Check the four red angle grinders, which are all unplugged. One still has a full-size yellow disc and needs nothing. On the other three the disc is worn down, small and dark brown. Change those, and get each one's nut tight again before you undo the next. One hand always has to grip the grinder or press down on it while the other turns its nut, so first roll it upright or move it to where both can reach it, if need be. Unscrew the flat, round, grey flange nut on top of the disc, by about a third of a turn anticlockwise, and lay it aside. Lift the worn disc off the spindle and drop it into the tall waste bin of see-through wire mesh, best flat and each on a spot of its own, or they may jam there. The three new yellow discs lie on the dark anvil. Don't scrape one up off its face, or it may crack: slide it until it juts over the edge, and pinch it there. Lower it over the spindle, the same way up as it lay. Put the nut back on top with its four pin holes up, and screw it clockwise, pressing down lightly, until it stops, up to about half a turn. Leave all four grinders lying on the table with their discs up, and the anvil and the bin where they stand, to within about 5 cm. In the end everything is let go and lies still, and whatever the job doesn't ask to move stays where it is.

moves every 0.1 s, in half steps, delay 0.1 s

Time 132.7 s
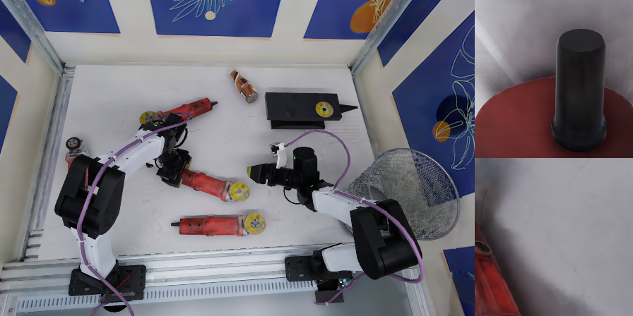C566 R532718335427557538569558544048 L478729329525596490534501594049

R537548515539428382500
R544534502530418383500
R548516485520410388500
R551504469508404391500
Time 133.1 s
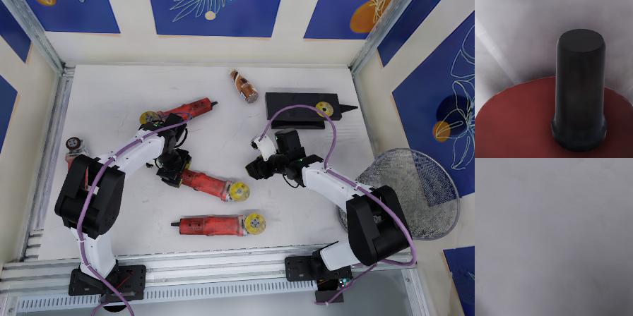C566 R536722340456585530566508575048 L478729329525596490534501594049

R553504457496410403500
R552504453487420415500
R547514455483442439500
R536518464485462459500
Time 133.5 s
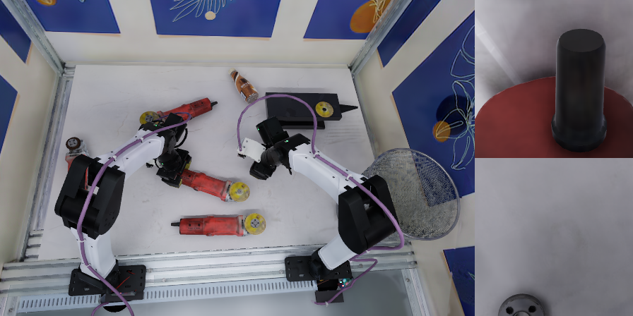C566 R541722336486598516531489594048 L478729329525596490534501594049

R523512476489478477500
R510504489496486488500
R499496497499490496500
R493492502503492499500
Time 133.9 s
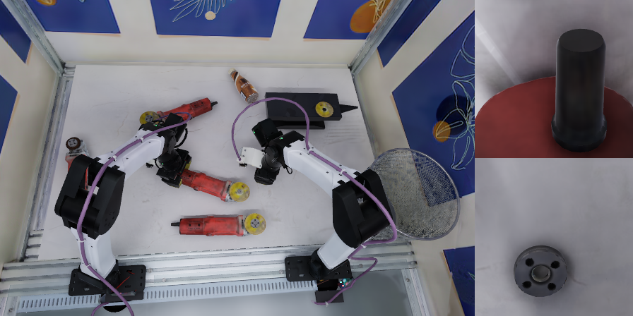C566 R544725333495599509523492597048 L478729329525596490534501594049

R493492502
R491492501
R493494502
R495494502
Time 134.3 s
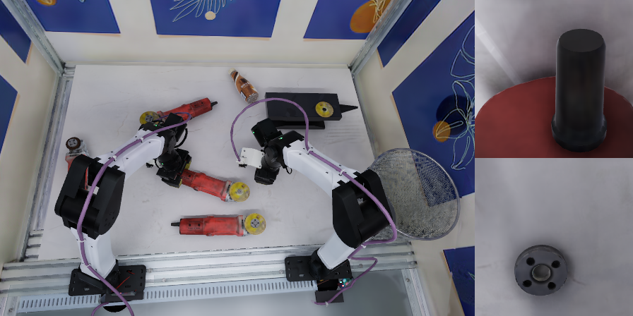C566 R544724333495599510521491597048 L478729329525596490534501594049

R497496501
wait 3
R500504500498502499500
R500510500496502499500
R500526500493500495500
R499542497487500494500
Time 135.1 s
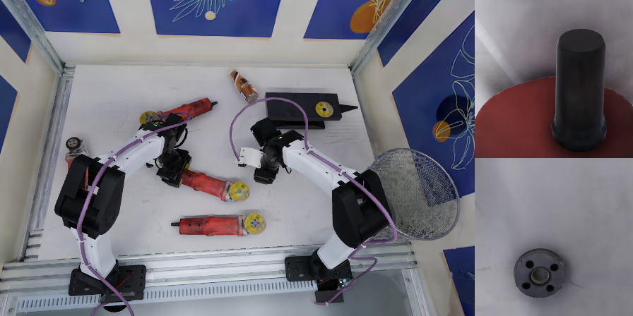C566 R543724334495599510520492598048 L478729329525596490534501594049

R499552496486500493500
R499552496486500493500
R499540497489500494500
R498532499493500495500
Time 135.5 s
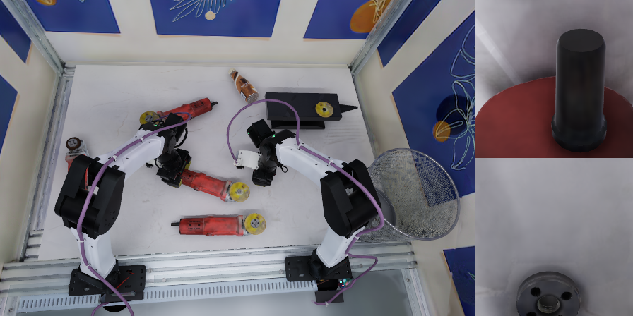C566 R543732333499600502520498598048 L478729329525596490534501594049

R498522499
R500518500496502499500
R499514502
R499512502
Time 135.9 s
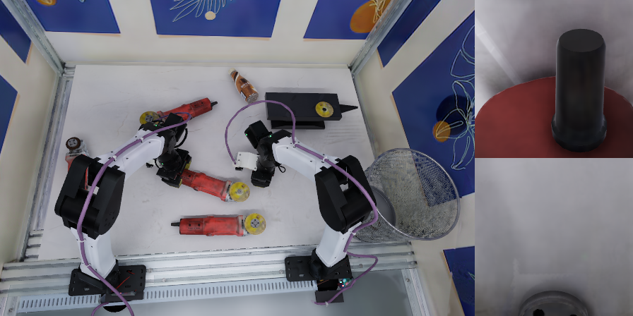C566 R543734333500600500520500598048 L478729329525596490534501594049

R499510502
R499508502
R499508502
R499508502
R499506502
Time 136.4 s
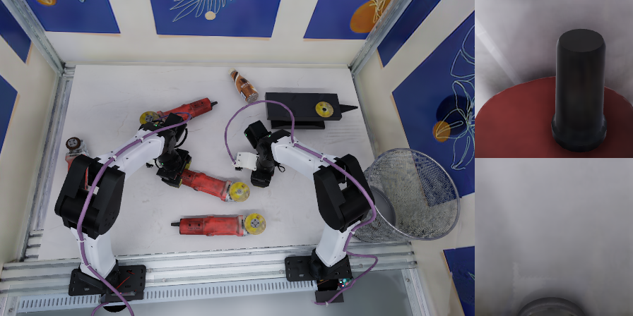C566 R543734333500600500520500598048 L478729329525596490534501594049

R502506501
R502506501
R502506501
R502506501
R502506501
R502506501
R502504501
R501504498
R501504498
R503502499498500499490
R503498497498500499490
R503498499500500500460
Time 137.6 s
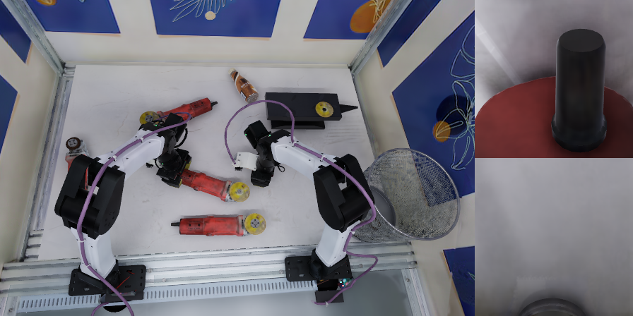C566 R543734333500600499520501598039 L478729329525596490534501594049

R501498498500500500462
R503498497500500500475
R503498497500500500475
R503498497500500500475
R501488496502498501490
R501478496506496502490
R489450490509476503490
R478422484513454506490
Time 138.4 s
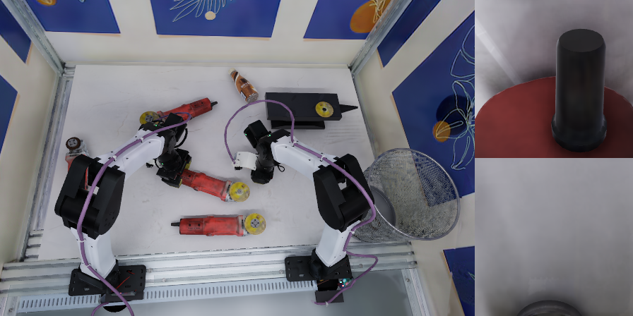C566 R543734333500600500519500598026 L478729329525596490534501594049

R460392469515414505490
R444368453516382503490
R441360439515360501490
R445360434513350498490
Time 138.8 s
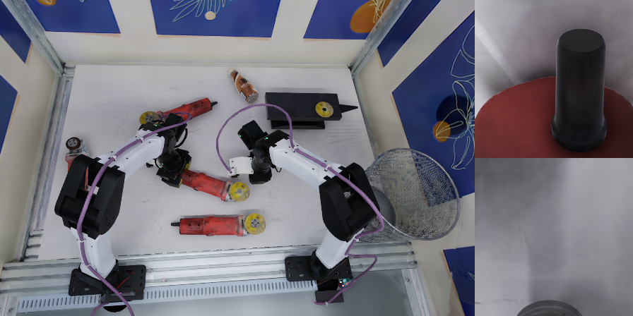C566 R534723329497600506473494596026 L478729329525596490534501594049

R462380432510366497490
R473400431506384494490
R487434440502418494490
R492456449500442494490
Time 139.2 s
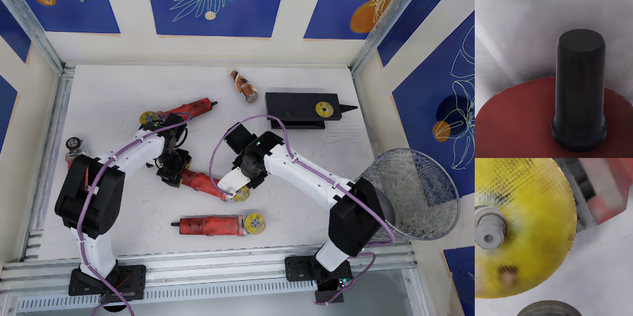C566 R526712321495600506425493566026 L478729329525596490534501594049

R497466461499464496490
R499470468499476497490
R498472474499482497490
R500474477500486500490
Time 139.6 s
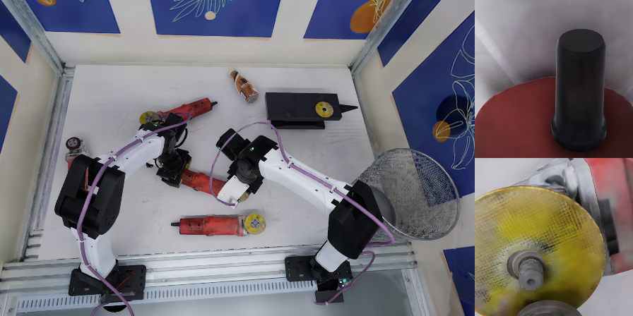C566 R525712318497600504417495556026 L478729329525596490534501594049

R501474479500488500490
R500476481500490500490
R504476482500492500490
R503474484500492500490
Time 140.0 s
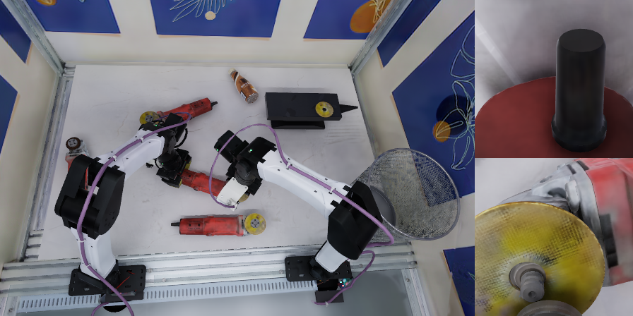C566 R524712317497600504416495554026 L478729329525596490534501594049

R505474485500492500490
R505474485500492500490
R505474485500492500490
R505476487500494500490
R505476493
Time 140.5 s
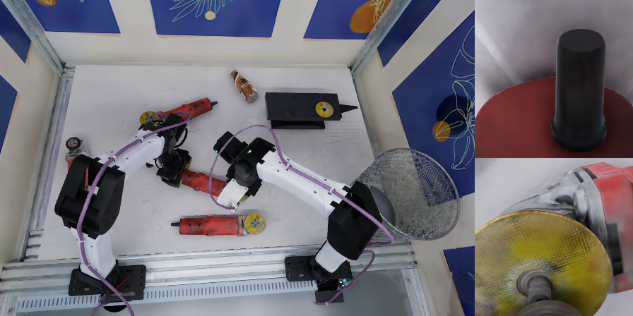C566 R524712315498600502415497552026 L478729329525596490534501594049

R503476499
R500482500
R499490502
hold
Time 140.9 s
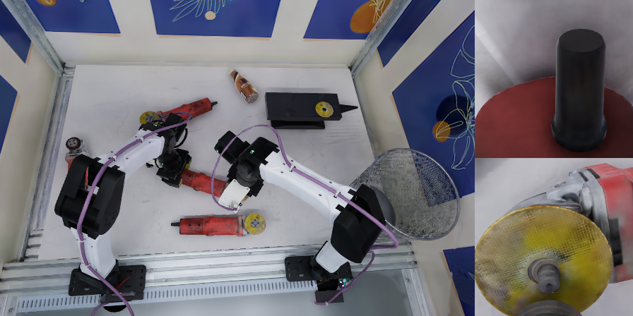C566 R524709315497600504414496551026 L478729329525596490534501594049

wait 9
R495508496499498497490
R493514491497496497490
R493520491496496494490
R494524492494496494490
R496528494494498492490
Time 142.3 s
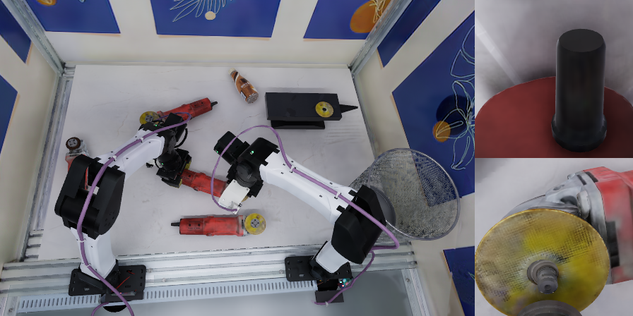C566 R524709314497600503413496550026 L478729329525596490534501594049

R498530495493498491490
R498530495494498492490
R499530496494498492490
R500526494494498494490
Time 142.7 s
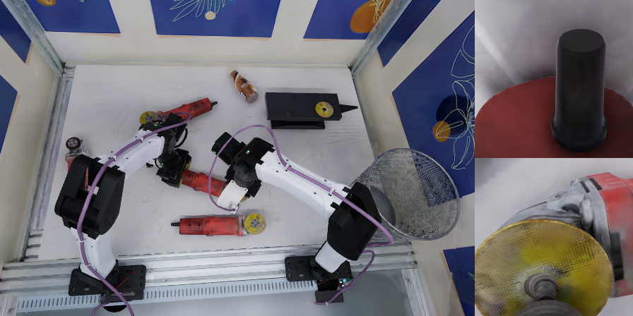C566 R524711314499600501413498550026 L478729329525596490534501594049

R500522494496498494490
R499518496496500494490
R499518496496500494490
R499518496496498494490
R500518494496498494490
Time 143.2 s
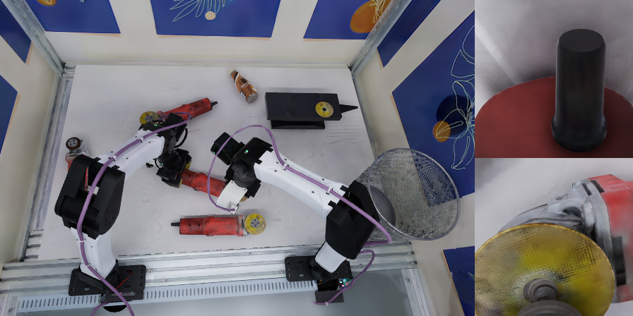C566 R524712314500600501413499550026 L478729329525596490534501594049

R500514494
R501508496
R501506496
R501506496
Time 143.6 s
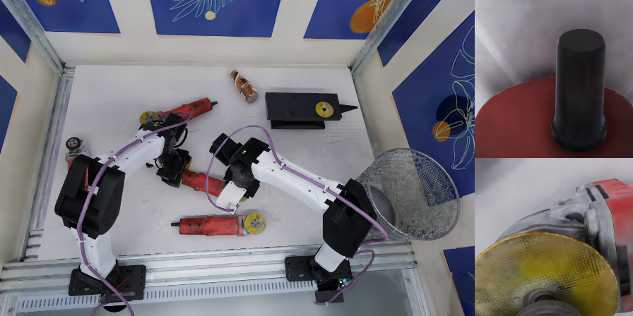C566 R524713314501600500413501549026 L478729329525596490534501594049

R501506496
R501506496
R501506496
R501506496
R501506496
R501506496
R501506496
R501506496
R501502496499500502490
R501498496
R501490498502500505490
R501482498504500506490
R506476502506502508490
R508468507507504511490
R513464511509508511490
R516462516509510511490
R514462513509508511490
R511464510509506511490
R507466505507504511490
R504468501507502511490
R502468501507502509490
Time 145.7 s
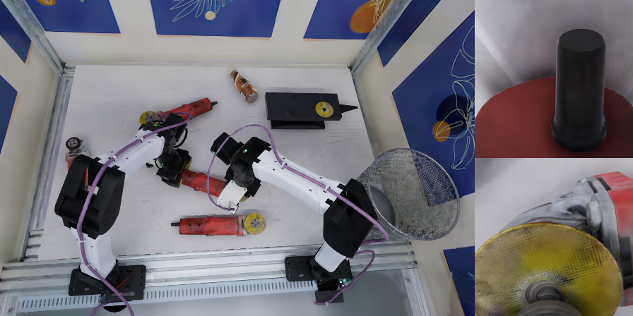C566 R524713315501600500414501550026 L478729329525596490534501594049

R502470501507502509490
R504470501507502509490
R503470503507502509490
R503470503507502509490
R503470503507502509490
R503470503507502509490
R503472503507502509490
R503476503506502508490
R501488504502502505490
hold
